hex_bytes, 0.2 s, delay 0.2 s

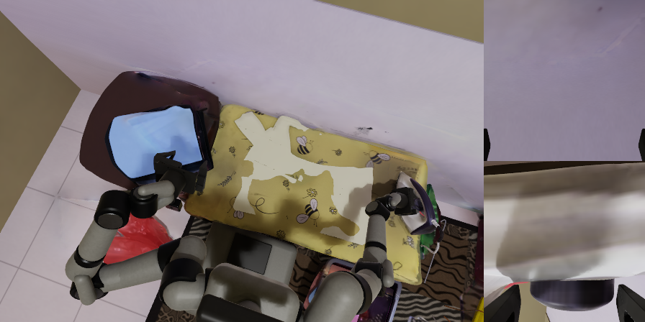R 699 1113 146, 88 47 -10, 7 7 100, 57. L -143 716 216, 22 62 75, -95 -2 30, 89. Camera 1181, 0 96 28, 100 0 0

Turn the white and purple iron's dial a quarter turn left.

7F37F183C81D80380863F80080080080080080002E
